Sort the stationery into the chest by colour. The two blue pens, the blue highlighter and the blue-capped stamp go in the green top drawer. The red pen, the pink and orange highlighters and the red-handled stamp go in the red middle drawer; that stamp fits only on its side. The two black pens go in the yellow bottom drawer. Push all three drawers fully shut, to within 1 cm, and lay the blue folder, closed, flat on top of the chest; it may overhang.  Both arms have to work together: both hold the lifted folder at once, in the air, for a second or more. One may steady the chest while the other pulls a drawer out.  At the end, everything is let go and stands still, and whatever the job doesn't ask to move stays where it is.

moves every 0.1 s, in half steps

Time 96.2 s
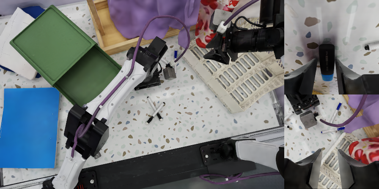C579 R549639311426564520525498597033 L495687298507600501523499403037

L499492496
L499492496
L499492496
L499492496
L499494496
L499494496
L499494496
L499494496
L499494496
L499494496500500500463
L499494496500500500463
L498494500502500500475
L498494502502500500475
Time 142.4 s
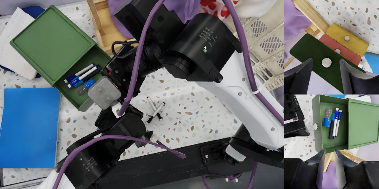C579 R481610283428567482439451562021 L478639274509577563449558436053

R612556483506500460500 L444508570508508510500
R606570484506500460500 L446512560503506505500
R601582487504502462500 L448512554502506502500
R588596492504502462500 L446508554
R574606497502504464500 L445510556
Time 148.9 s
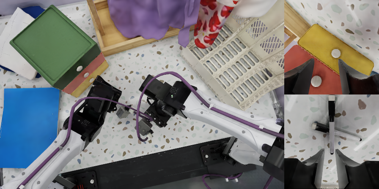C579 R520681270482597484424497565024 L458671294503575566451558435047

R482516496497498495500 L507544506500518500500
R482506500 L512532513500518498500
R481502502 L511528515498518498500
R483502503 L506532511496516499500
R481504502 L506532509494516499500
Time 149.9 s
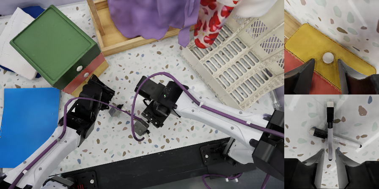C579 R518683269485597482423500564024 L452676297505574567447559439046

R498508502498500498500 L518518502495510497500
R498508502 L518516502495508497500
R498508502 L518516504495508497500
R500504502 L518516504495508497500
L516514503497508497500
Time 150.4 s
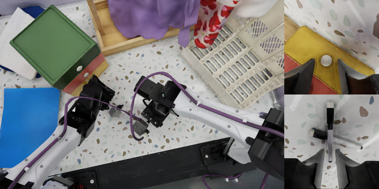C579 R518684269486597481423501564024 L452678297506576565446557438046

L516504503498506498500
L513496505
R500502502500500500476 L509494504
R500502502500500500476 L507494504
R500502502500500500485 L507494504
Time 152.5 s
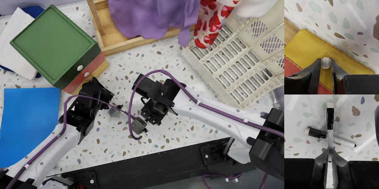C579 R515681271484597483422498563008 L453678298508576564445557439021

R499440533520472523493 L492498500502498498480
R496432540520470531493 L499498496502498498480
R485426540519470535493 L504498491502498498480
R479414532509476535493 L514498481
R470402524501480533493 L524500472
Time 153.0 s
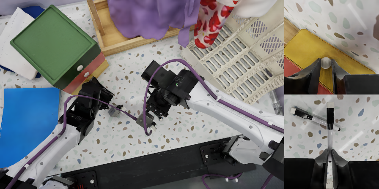C579 R514672280471595489418481553008 L453678298508576564445557439021

R468398518496486530493 L525500469
R475404503493488525493 L541500453
R488420491488490518493 L551500443
R500448482488492510493 L561500433
R505468478489494504493 L564498430
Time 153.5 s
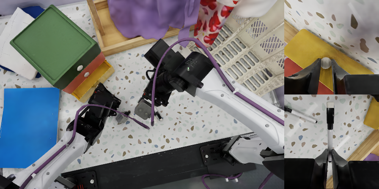C579 R508657286458590488419469551008 L460678292507575565445558440021

R507488475490494500493 L562500431
R509494477492494498493 L554500438
R506492481494496501493 L543498450
R503492484496496501493 L534498456
R503490486 L529498461
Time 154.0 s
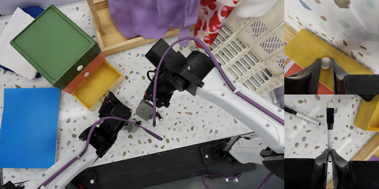C579 R509657284459590484419472551008 L470678283507575566445558440021

R502490490 L526498465
R501490494 L523498468
R498490498 L518498471
R498490500 L518498471
R498492500 L518498473497500497490
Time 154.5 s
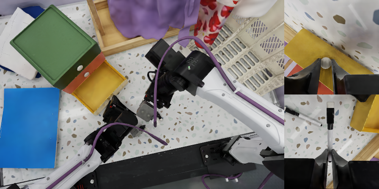C579 R509657283459589482418472550008 L474678279507575566445558440021

R500492500 L518498473
R500494500 L516498475
R500496500 L513498478
L508498481
L505498485
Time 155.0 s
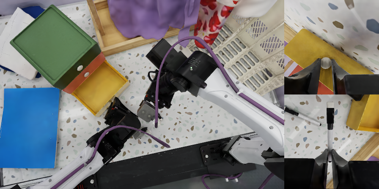C579 R509656283458589483418471550008 L475678278507574566445558441021

L505498485
L505498485
L505498485
L503498486
L500498492
L497500495
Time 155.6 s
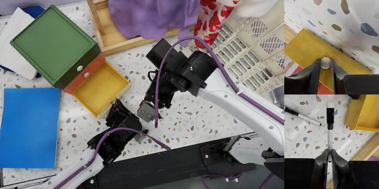C579 R509656283458589483418471550008 L477678276509575565445558440021

L496500499
L496500501
L496500501
L496500501
L496500501
L496500501
L496500501
L496500501
hold
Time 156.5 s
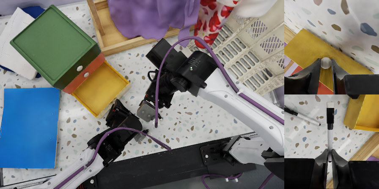C579 R509656283458589483418471550008 L477678276509576565445558440021

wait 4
L498500500500498500523
L498500500500498500523
L498500500500500502521
hold
L503496503501504504500
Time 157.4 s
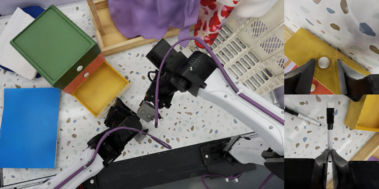C579 R509656283458589483418471550008 L476679275508576565447558438043

L503496503502506502500
L503496503502504502500
L503496505
L505498503
L519492488
L534486473
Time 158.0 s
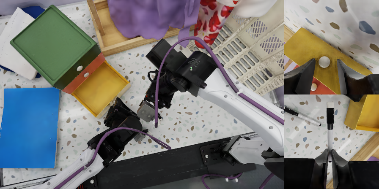C579 R509656283458589483418471550008 L476678275507576565446558439043

L552492458502504500500
L560500449
R490500498498502500493 L537510440500502500500
R480502496498506502493 L514522433498502502500
R453504492498512502493 L487522434496500501500
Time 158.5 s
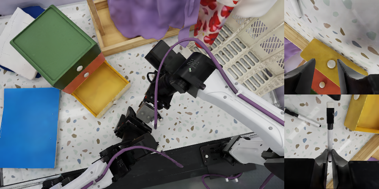C579 R508656282457589483418471549008 L488676265513574566441559445043

R428506493495522503493 L467520432494500501500
R411510497493526503493 L465512452496496501500
R400508508495530503493 L475510472496494499500
R396496527499528506493 L481516486498494502500
R396490535503522507493 L482522488495494505500
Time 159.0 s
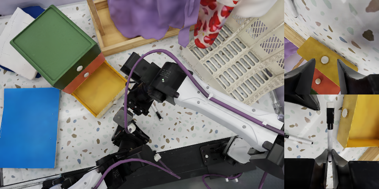C579 R493660278457588482422473557008 L486675259515574566442560445043

R400490548503512505493 L482522488495496505500
R405492553505504503493 L484522488495496505500
R412496559506494499493 L486520491497498503500
R426500558505486495493 L489516494
R437514548506482493493 L495510497
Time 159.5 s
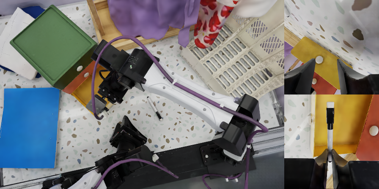C579 R475659287454587484423469556008 L483678258513575565442558443043

R447530540504482493493
R467552522502486492493 L504500501
R474566509500492492493 L504500501
R479570502501496494493 L504498501
R473566500 L503498503
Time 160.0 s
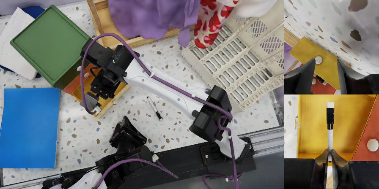C579 R467668291458589481418472549008 L483678258512576564441558443043

R475558503 L503498503
R478558508 L503498503
R481552512
R485548513
R487546512
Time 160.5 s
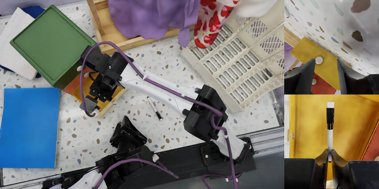C579 R463676290458589481417471548008 L483678258513575565442558444043

R490538508
R492536509
R494534507
R496538507
R496540507
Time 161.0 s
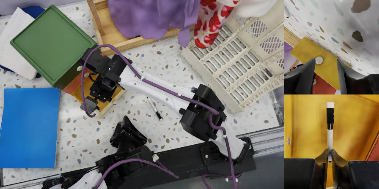C579 R462679291457589482417470548008 L483678258513575565442558444043

R496538507
R496530507
R499524506
R499520506
R501520506
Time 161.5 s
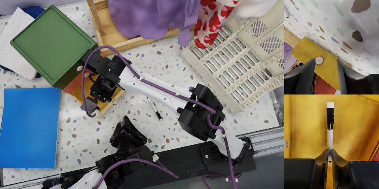C579 R462681291457589482417470547008 L483678258513575565442558444043

R501520504
R501518504
R502514502
R502506502
hold
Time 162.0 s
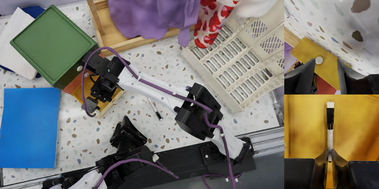C579 R462684291459589483417471548008 L483678258513575565442558444043

hold
R500496500
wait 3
R500498500500500502514
R500496500500500502514
R500496500500500502513
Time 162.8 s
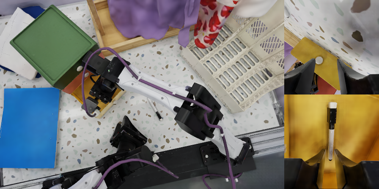C579 R462685291459590483417472549020 L483678258513575565442558444043

R498492500
R498492500
R498492500
R500492500
R500466500
R500440500
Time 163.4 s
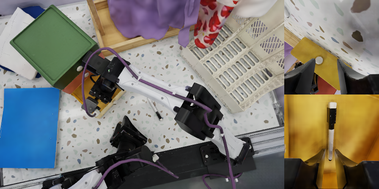C579 R463685291459590483417472549021 L483678258513575565442558444043

R500400498498502502500
R500362498499506504500
R508368491495520503500
R520394484491534502500
R534424474488546499500
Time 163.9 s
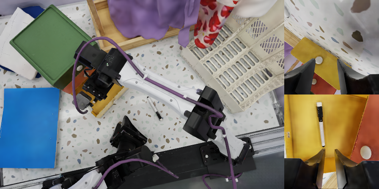C579 R462670292456588484422470555021 L483678258513575565442558444043

R534438474488554499500
R531450478489556502500
R521452488493560505500
R516454493494560507500
R513452497494562507500
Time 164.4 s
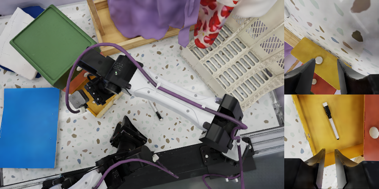C579 R468663286454588491442478578021 L483678258513575565442558444043

R513450497496562507500
R515450497496562509500
R519454496496562509500
R524458495496562509500
R525462497496562511500
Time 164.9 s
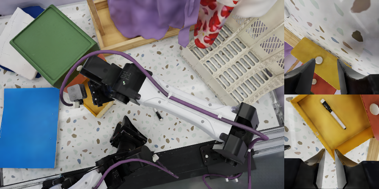C579 R473658282453588504476483596021 L483678258513575565442558444043

R528466496498562512500
R529472496497564514500
R531476496497564514500
R533482497499562516500
R535486499498562518500
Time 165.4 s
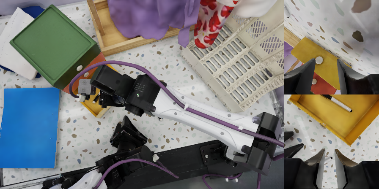C579 R481658278454588515510489599021 L483678258513575565442559444043

R539492498498562520500
R539494500499562522500
R543500499501562523500
R545506499501562525500
R547514500501562525500
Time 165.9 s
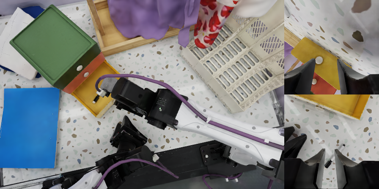C579 R493663273456586526544495590021 L483678258513575565442559444043

R549520502502562527500
R548524504502560527500
R546524506505556526500
R524508511508544522500
R517504514508538522505
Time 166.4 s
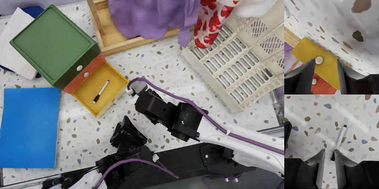C579 R505671269459584535567502574021 L483678258513575565442559444043

R513504515508534520505
R522510513508532518500
R520506512509528514500
R513500515510526512500
R507496516510522512500
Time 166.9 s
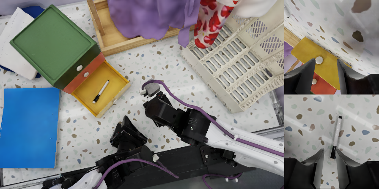C579 R511675268459581541578508562025 L483678258513575565442559444043

R505496515508520510500
R507498516509516508500
R507496516509516508500
R509498514509516508500
R509496516509514506500
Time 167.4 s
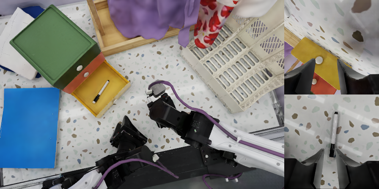C579 R513677267459580543582511556025 L483678258513575565442559444043

R503492517511512506500
R498490518511508504500
R496490518512508502500
R496488518510506502500
R496490518510506502500
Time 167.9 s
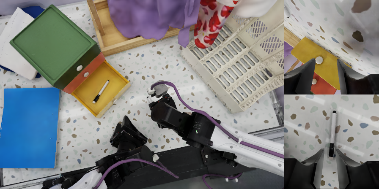C579 R514677267459580545583512554025 L483678258513575565442559444043

R496490518510506502500
R497490516508504502500
R498492512506502501500
R499494506
R497496503
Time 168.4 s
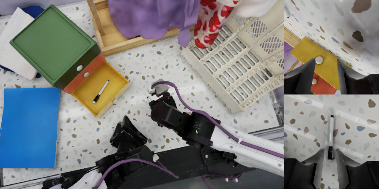C579 R513676269460578549584511552025 L483678258513575565442559444043

R498496502
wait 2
R493514505497502493500
R490528508494504489500
R490530510495504487500
R488532510495504487500
